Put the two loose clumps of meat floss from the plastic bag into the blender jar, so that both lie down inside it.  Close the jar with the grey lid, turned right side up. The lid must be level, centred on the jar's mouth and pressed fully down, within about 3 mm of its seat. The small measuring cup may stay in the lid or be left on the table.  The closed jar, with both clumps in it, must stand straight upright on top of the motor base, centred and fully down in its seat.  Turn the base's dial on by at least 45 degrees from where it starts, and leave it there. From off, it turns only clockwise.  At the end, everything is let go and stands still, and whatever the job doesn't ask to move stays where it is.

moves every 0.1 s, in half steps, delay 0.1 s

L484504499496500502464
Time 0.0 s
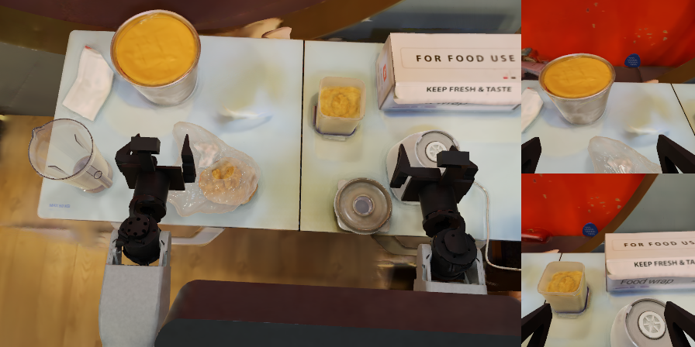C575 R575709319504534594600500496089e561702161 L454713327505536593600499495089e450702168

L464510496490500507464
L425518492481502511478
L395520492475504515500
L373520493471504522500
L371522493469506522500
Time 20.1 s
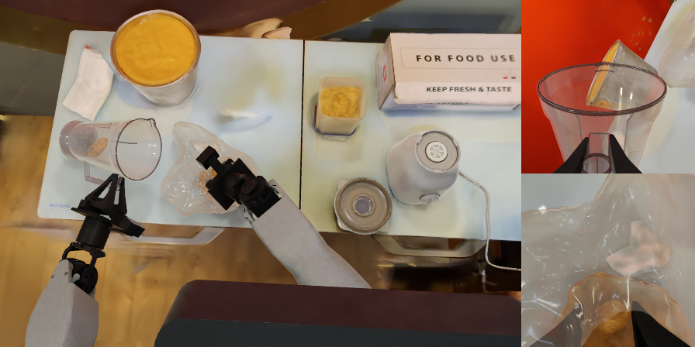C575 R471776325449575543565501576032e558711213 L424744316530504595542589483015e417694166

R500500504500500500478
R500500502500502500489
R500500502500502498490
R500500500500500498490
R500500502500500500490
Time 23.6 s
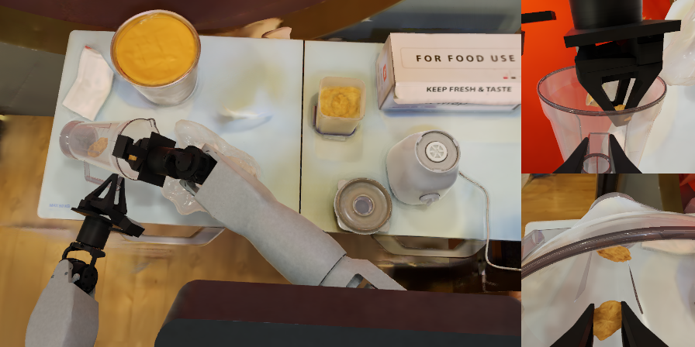C575 R427750329422556529526487596023e547705239 L424744316530504595542589483015e417694166

R506500508502502500512
R502502502
hold
hold
hold
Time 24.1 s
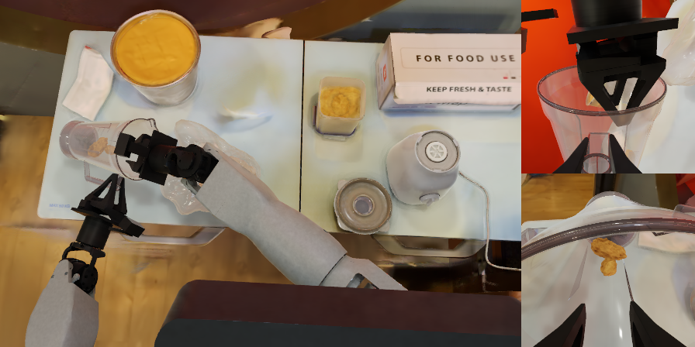C575 R428750330423556530527486595034e548705239 L424744316530504595542589483015e417694166

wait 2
R516490497
R530480492
R563468481500500498500
R591462471500502494500
R618476464507506488500 L516490499498500498490
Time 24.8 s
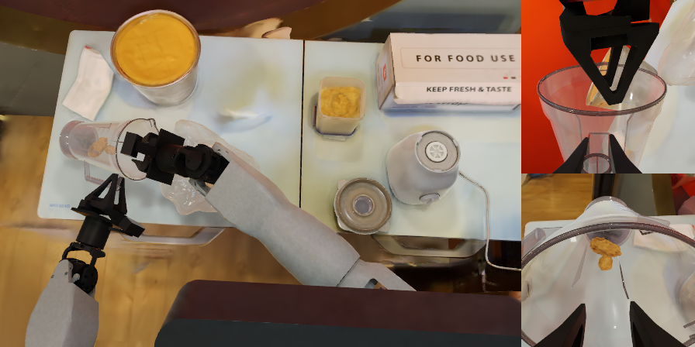C575 R437743327423556531527484595034e557706236 L424744316530504595542589483015e417694166

R585496475507506490500 L516490499
R590506469509508485500 L526486497496502498490
R561504477505506490500 L518496495
R580500466511508485491 L548480491492504498490
R618522464519514475491 L576464492490508497490
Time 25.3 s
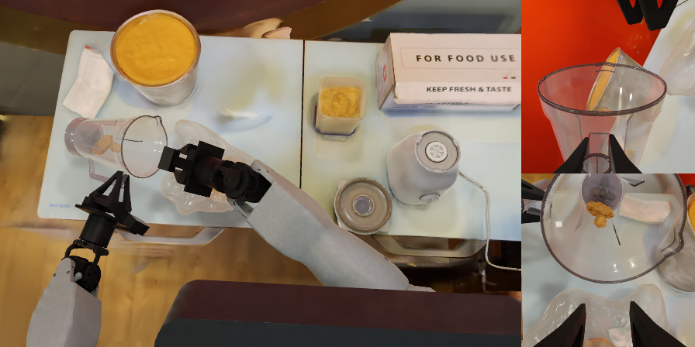C575 R458741323432561541531473591031e577708225 L429740316532507595541589479015e417693164

R641526450522516469495 L612438490488512493490
R649542444520518467500 L630428491485514491490
R645542444520518467500 L634428493483516491490
R641536444520518467500 L632428497485516491490
R637532446522518467500 L630432501483518489490
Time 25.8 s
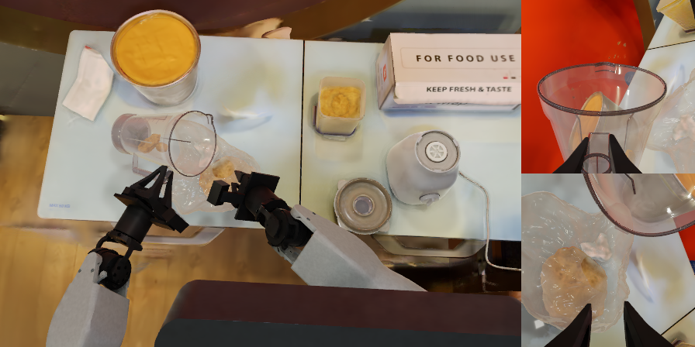C575 R493747313459564565534445576025e598705208 L460724314545518587542582462015e419693163

R639534448522518467500e561472405 L633428509483520487490
R639538446520518467500e551470399 L635430515485524485490
R645540442522520467500e546466397 L635430519485524483490
R643540438522518467500 L637436523483526481490
R643544436520518465500 L642440524481528479490e533544594
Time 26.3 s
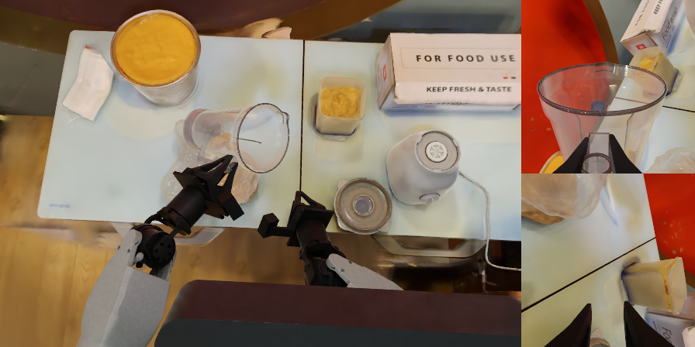C575 R526753303487554583526421555025e610698188 L493711316564526572541568439015e423699173

R641540442520520467500e519466407 L636444527481530479490e540544602
R584528461509512481500e496482432 L587462521487520485490
R586528459513512479500e490482430 L587468523485520485490
R548520467509508487500 L565482512487514489490
R552524465507508486500 L595478511483522485490
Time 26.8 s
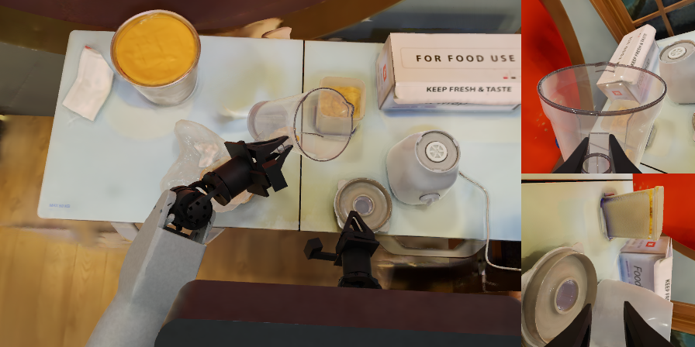C575 R553758295508541591513409539025e614692172 L516703320579526556537553424015e431707191

R535516480504506492500 L573476508489516487490
R555514481509508487500e476494455 L589474517485520485490
R539512484506506492500e470498456 L565478510489516487490
R529518476502506494500 L591476513481522483490
R515520473500504496500 L621468511475530477490
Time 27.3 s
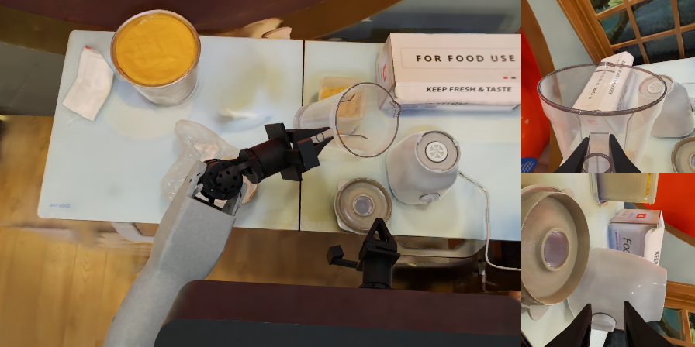C575 R563761291516535592507406534025e611690165 L533698323588522542531540414015e443710206

R513508487502504496500 L641466520471536476490
R508504496e473504477 L645452520474536471490
Re469506476 L629452521475532475490
R494504494 L617462518475528479490e571484590
R487510489 L603466510477528481490e555482581
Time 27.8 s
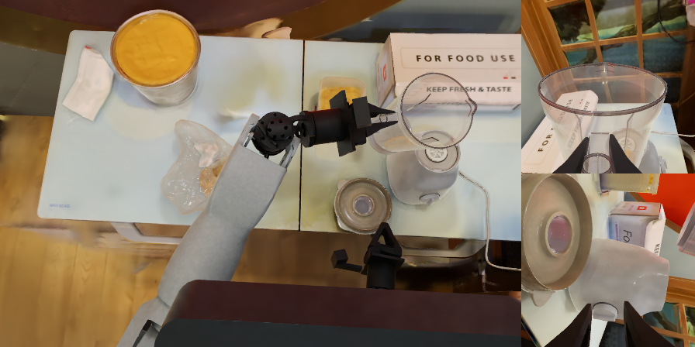C575 R566761290519533593505405532025e607690160 L563693329598512514513513402015e460710226

R496504496 L592470505481526483490
Re473504481 L576478504483522487490
Re469504478 L570484500483520487490e533482554
R494502494 L549496489489516489490e506488542
R490506493 L527508488496512494490
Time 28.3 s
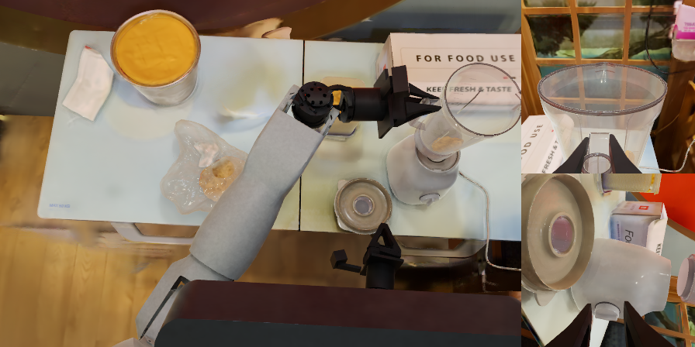C575 R565761290518533593506406533025e604691158 L580691331600504499499500400015e468706239

L508508494498506496490
R508498506e485502491 L506502494496506496490
Re485502491 L505492490498506496490
R496500498 L509486485498506494490
R496502496 L511486483500508494490
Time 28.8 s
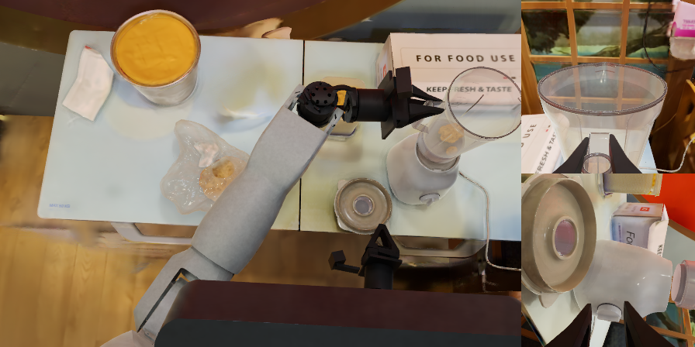C575 R565762290519533592506406533025e602691157 L579694333600505500500499400015e468706242

L511486483500508494490
L509488487500506496490
L508492494
L504496496
hold
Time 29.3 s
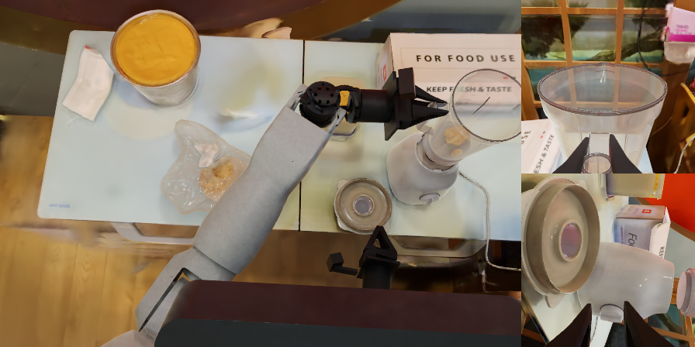C575 R565762289518534592506406533025e602691157 L580692331600503497497499400015e468706242

hold
hold
R510510495504496500500 L500504498
R518518493508492500500 L500506498
R535532486514486497500 L498512498
R545542484516482497500 L496518498e474500507
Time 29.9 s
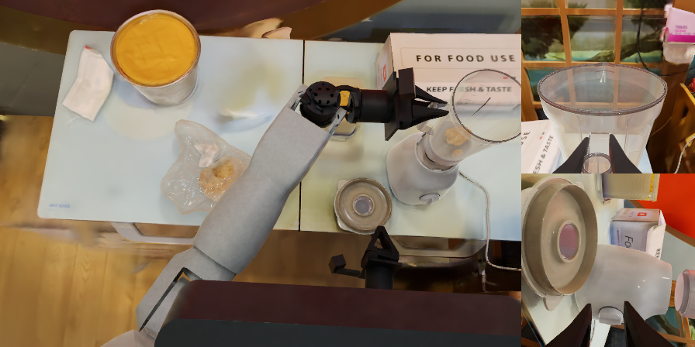C575 R566763289512527596505404526025e603691157 L580693331600502497497500400015e468706242

R557552481516480495500 L496522496e468500510
R561552481518480495500 L492526498
R551546485516482497500 L486526509
R546536493514486497500 L490520507
R526524507508492498500 L494518502
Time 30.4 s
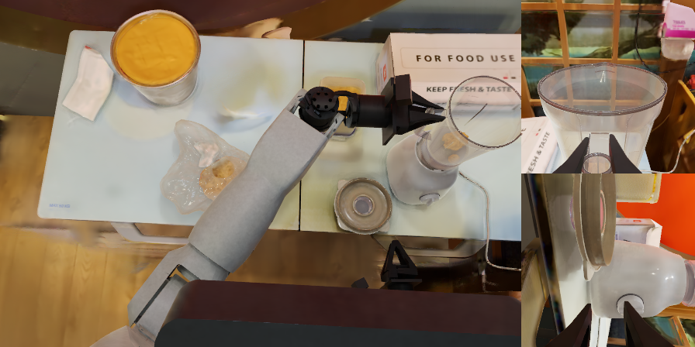C575 R578776283497513599500401513025e606690159 L580697330600502496496499400015e464706243

R511516515504496498500e483516511 L496520502e480500507
R497508522e472518510 L496522502e476500509
R493512520 L494524502
R487514515 L494524502
R491508513 L494522500
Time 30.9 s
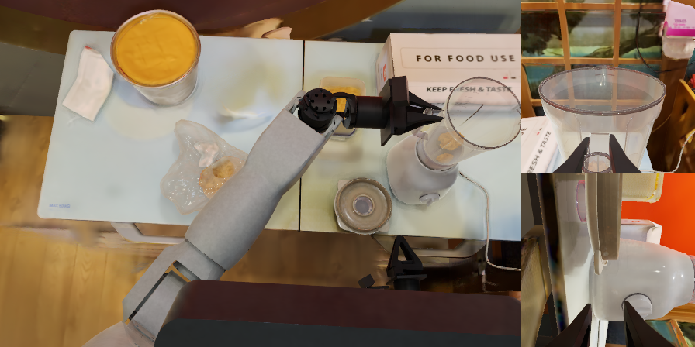C575 R579778288495511599499401511025e604693162 L580698331600501496496500400016e462705245

R498502508 L496520500
R500500506 L496520500
L494518500
L494518500
L494520500
L496518500
L498514500
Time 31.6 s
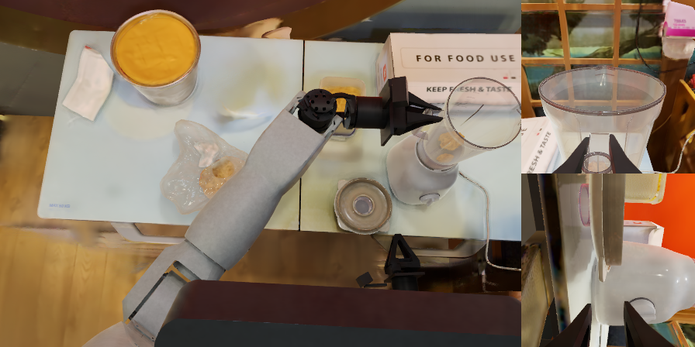C575 R579779289495510599499401510025e603694163 L580698331600500496496500400015e463705245

L498510500
L498508500
L500506502
hold
R498502504 L500502502498498502533
R494504508 L500504502498498502533
R489506517 L500502498498502500525
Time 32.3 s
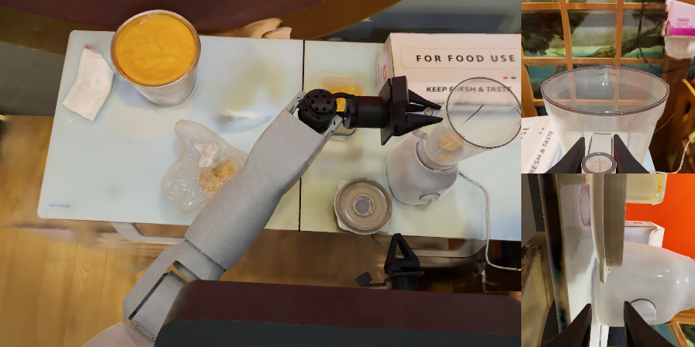C575 R579779289495511599499401511025e602695164 L580699332600501498498500400042e462705245

R485506523 L500498496498502500506
R487504525e475516511 L494500496
R489502525e474514509 L488500499e478500505
R491500519 L478498501e472500506
R495500514 L466502504
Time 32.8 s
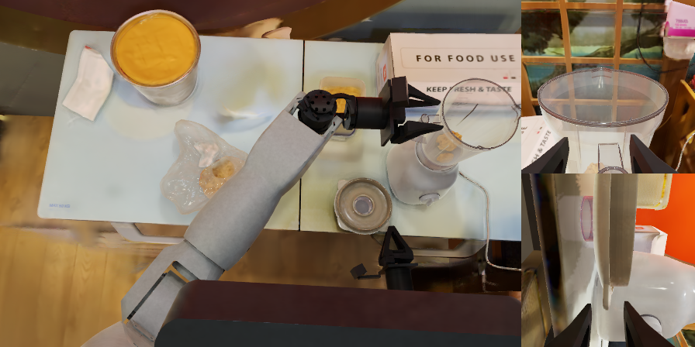C575 R576780294495511599499401511025e599697166 L580699329600501496496498400047e461706244

R498498508 L456500508
L454498505
R500498500500500500474 L452500501
R498494502500500502474 L448502499
R498492502500500500488e487502491 L440502501500494500500
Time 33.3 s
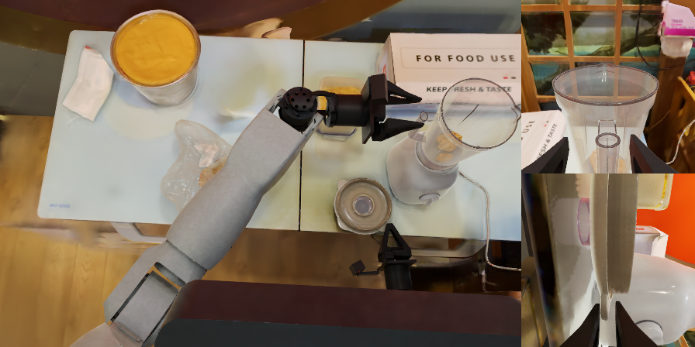C575 R575780296495510599499401510003e598697167 L569698332600501497497500400047e453706243

R500494502e487500491 L434498504500488498500
R496478496498502504500 L438494497500480498500
R496458494498500506500 L443492489498474496500
R487428485497494526497 L455490478498474496500
R485408481495490546497 L464494472498476496500
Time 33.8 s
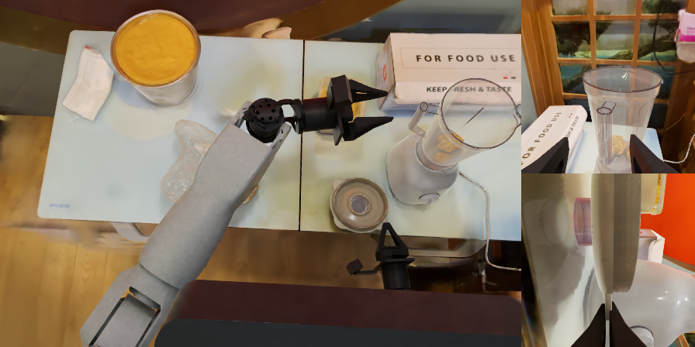C575 R572773295492513599508401514003e599695162 L554694333599498516516500401047e446709232

R485400479493486558497 L471494476500478496500
R481404475492486565497 L473492479500480496500
R485406481490488569497 L475494485500484498500
R489406487490490569497 L479494485500486498500
R498404492490492569497 L488498493500492498500
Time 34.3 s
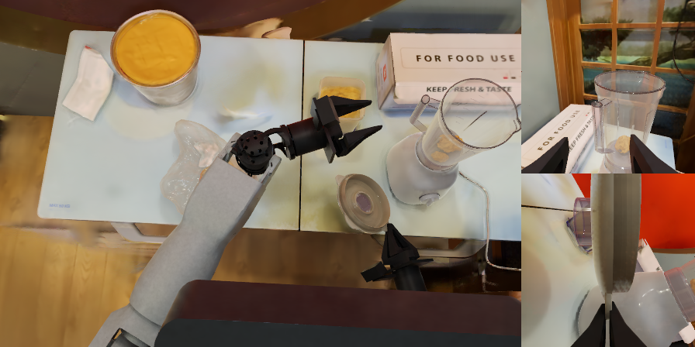C575 R568751291475513596560424526003e609684152 L549692328595495532532500405047e444711219

R504400498490492569497 L494500496
R506400504488494567497
R506400506488494567497
R507398510488494569497e565454510
R507398512486494569497e569452516
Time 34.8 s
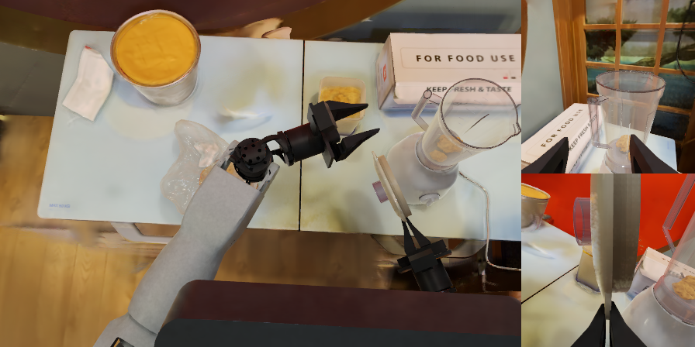C575 R569727292466506594591478534003e620675150 L548693327594495533533499405047e444711216

R509398516484494569497
R511392519486494573497
R509392522484496577497e553460521
R511394525480496579497e547464519
R516398529478496581497e535472516
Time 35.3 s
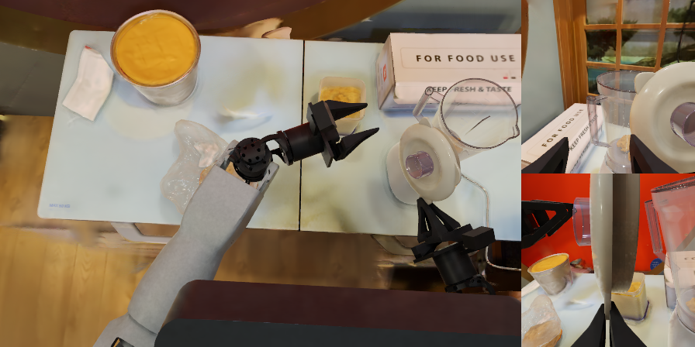C575 R572707297463498593587535535003e631667153 L548693328594495533533499406047e444711216

R518398533477496583497e521484509
R520408537475498586497
R522412539473500586497
R526424541471502584497
R530432544469504584497e470532498
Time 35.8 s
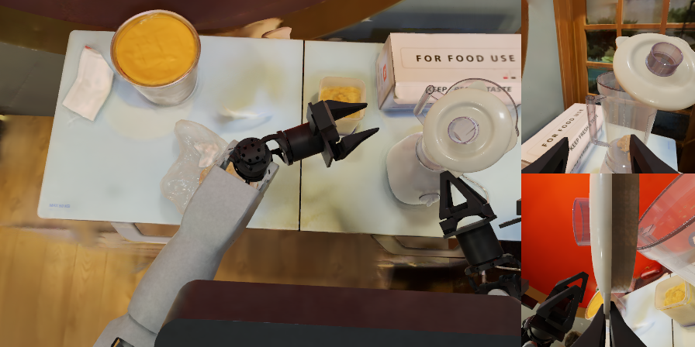C575 R578690305467496594549584521003e633666155 L548693328594495533533499406047e444711216

R530446544470504578497e460544498
R532456542472504568497e454550503
R524476531483504547497
R513490519492502529498
R504500508495500514498
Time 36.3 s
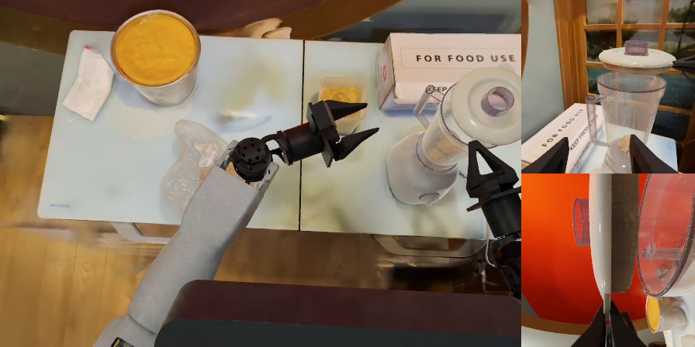C575 R585683313471500596502600500003e626674155 L548693328594495533533499406047e444711216

R502500504e476518497
Re478516495
R500494502
R500492500
R498492500
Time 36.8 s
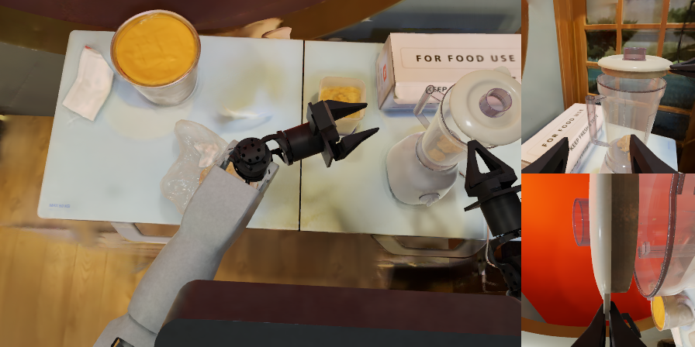C575 R586685313472502596499600498003e623676155 L548693328594495533533499406047e444711216

R498494500
R498496500
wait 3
R498504500
R496508502
R492520502502500500497e462528496
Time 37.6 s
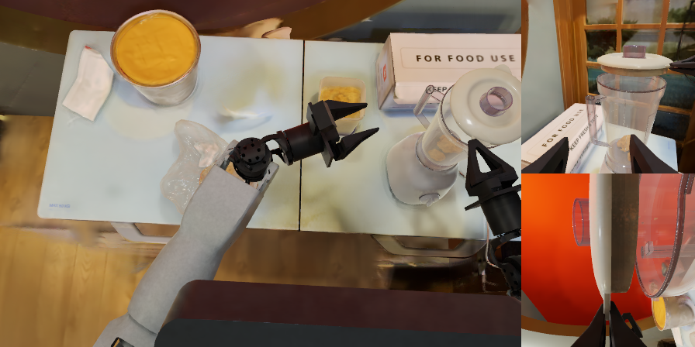C575 R585684314472501596500600499003e622677155 L548693328594495533533499406047e444711216

R492530504e452536497
R498532502
R500530500
R502524502
R500520502e472518498
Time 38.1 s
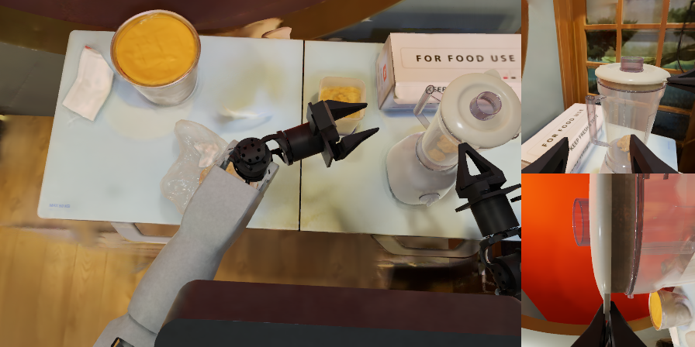C575 R584690314472500596500600500003e616682154 L548693328594495533533499406047e444711216

R500518500e468520496
R500516500
R500514498
R500510498
R498508500500500498515
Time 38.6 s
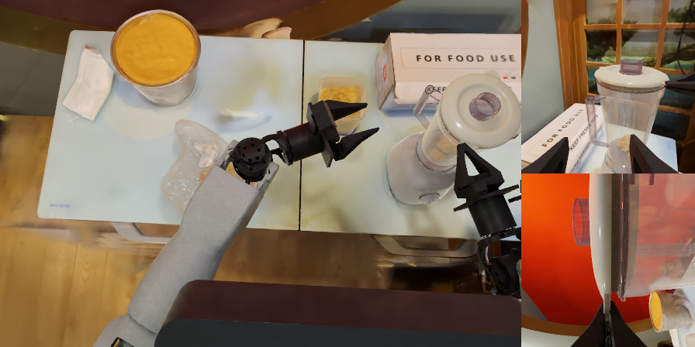C575 R584691314472499596499600501003e612684154 L548693328594495533533499406047e444711216

R498508500500500498515
R500506500498500500513
R500506498
R500506498
R500504500
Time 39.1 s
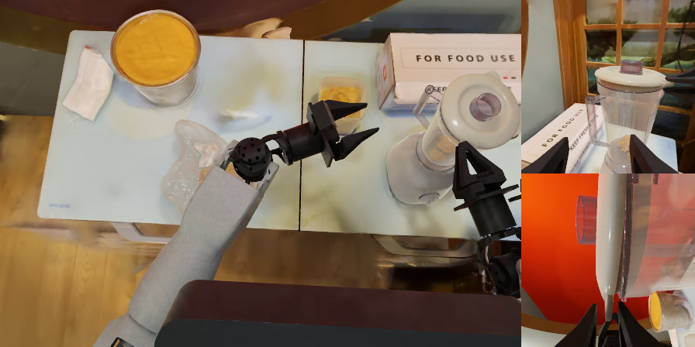C575 R584691314472499596500600501017e612684154 L548693328594495533533499406047e444711216

hold
hold
hold
R499502482 L516494501498502504461
R498502464 L530488502496506506461
R497520446500502496500e471480447 L560472507497512512475
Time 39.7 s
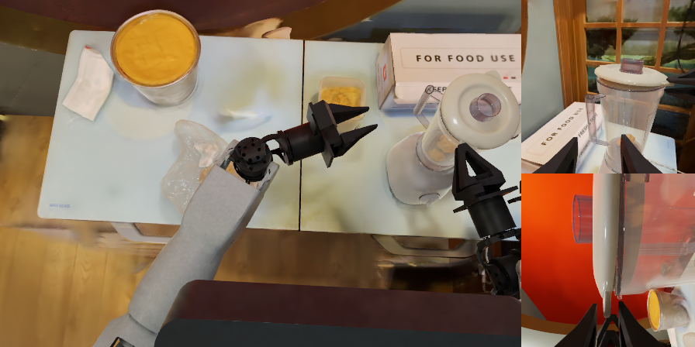C575 R584692312472500596500600500017e611683152 L550693327595498531531498405012e445710220

R499530442502504492500e463480442 L583456514497516518500
R507564452499508484500 L597446519497516520505
R514592461499512476500 L603438520497516518500
R523616473500516470539e449514481 L603444518495516518500
R525624477500516468539e439524491 L603452516495518520500
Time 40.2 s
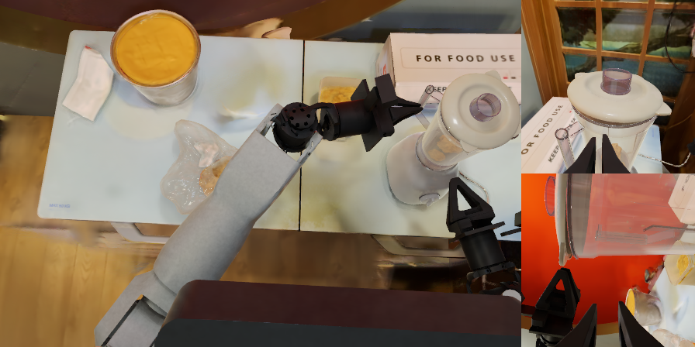C575 R585708301477503597519598502030e605680143 L572685329597517517518497402005e454707239

R523628481500518470525 L605458514497516522500
R523622485502516468506 L609464516497514526500
R525620489502516466500 L607478508500506530500
R526620491502516466500e451538525 L602490498502498534500
R528620492502514468500e446542533 L570502494501496526500
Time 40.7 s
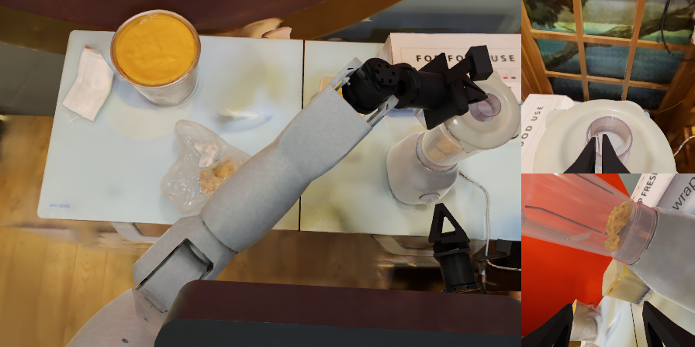C575 R591740296492507599548588498055e594687145 L596681332590542509511499401005e468699258

R522622493502514470500 L542508494501498514500e518480531
R520608497502510472500 L516520499500498506500e493490518
R522592501505508476500 L495532510500496506500
R517558515503506484500 L489526515
R512532527501504490500 L494522506
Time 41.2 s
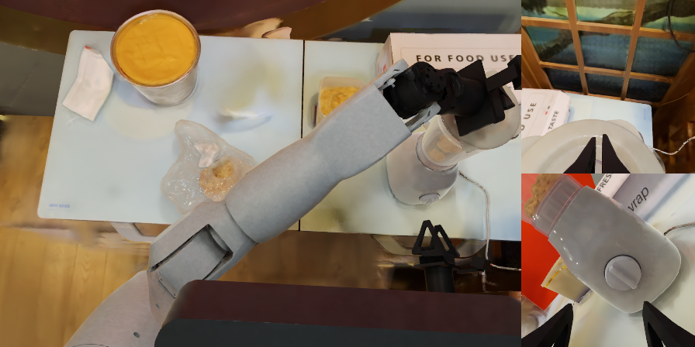C575 R596767294501507600566575494055e586695153 L602684329588547510511499401005e473696263

R503506524 L498518500
R501496514 L498518502e483496511
R498496504 L498516502e483496513
L494518502
L492514506
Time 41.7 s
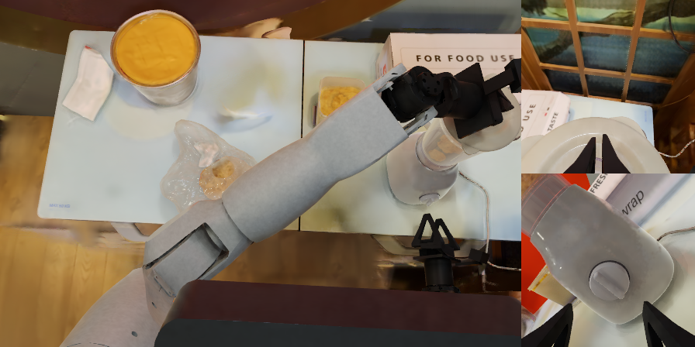C575 R597767298502506600568573494055e585697158 L603685329589545510511500401006e471695264

L492514506
L494512504
L494512504
L494512504
L496510502
L498508502
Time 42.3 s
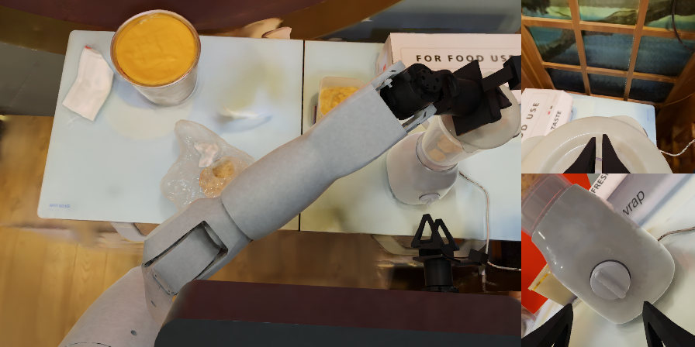C575 R597767297502505600568573495055e585697157 L602685330588546510512500401006e471695265

L498506500
L498504500
R502502508498498498500 L500506500
R501502518496494496500 L500504500
R504504532494492492500 L500504500
R507500546491490490500 L498504500
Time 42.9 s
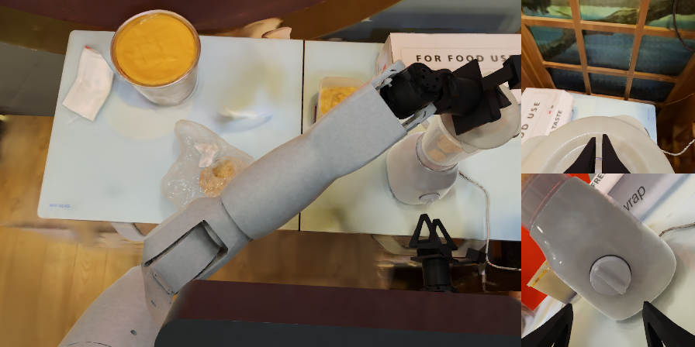C575 R595768299499508600569572495055e586698159 L602685330588546510512500401006e470695265

R511498547496492492500 L500504500e487494513
R510496542500496496500 L500504500e485492517
R506500528 L496504500
R499500520 L496502502
R499502510498500500479
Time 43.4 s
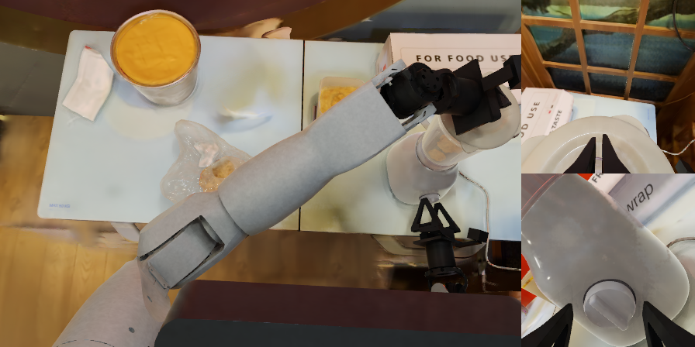C575 R596768307496509599572569496055e589700164 L602685330588546510511500401006e469694267

R502502504498500500479
R502500504498500500488
R502500504500500500494
R502498502500498500494
R502498504500498500494
R502500504500500500504
R500500502
R500500502499500510500
R500500502497502520500
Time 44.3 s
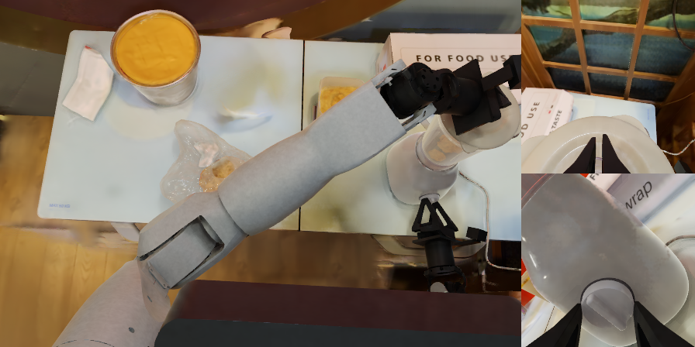C575 R597768307497510599571571495041e588700165 L602685330588546510511500401006e469694267

R498500502496504538490 Le489494513
R498500502495508552490 Le487494515
R498500502495510560504e456510496
R498502500495512562500e452510499
R498502500494512564500 L500504498
